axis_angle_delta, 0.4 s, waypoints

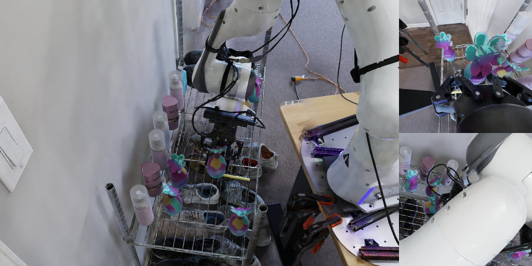R 345 -171 -97, 26 66 -70, 93 -36 0, 63. Camera 448 477 856, -5 -64 -77, -100 8 -1

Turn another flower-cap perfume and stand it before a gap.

position: 5.7 8.3 -1.2; rotation: -0.01 0.00 -1.00 25.2; gripper: 2.3
